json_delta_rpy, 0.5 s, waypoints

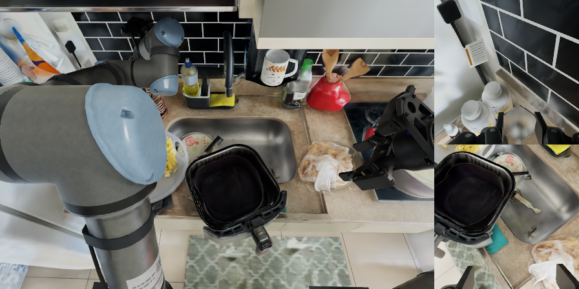R 316 -257 313, 27 37 -89, 81 -58 0, 87. L 766 354 219, 42 62 -66, 74 -66 -15, 37. Camera 79 27 756, 53 2 -84, 2 -100 -1

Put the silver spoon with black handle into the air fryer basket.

{"right": {"position": {"x": 0.3, "y": -0.3, "z": 0.4}}, "left": {"position": {"x": -17.4, "y": -9.7, "z": 36.0}, "rotation": {"roll": 4.2, "pitch": -8.3, "yaw": -0.3}, "grip": 0.00}}
